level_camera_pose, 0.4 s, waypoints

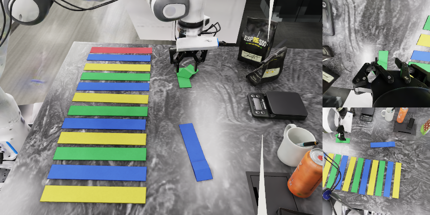R 106 629 859, 0 100 0, -99 0 -11, 67. Camera 711, 1 70 72, 100 -1 0
R526657465500600500401500489067

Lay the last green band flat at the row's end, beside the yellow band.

R527676464500600499401500489067
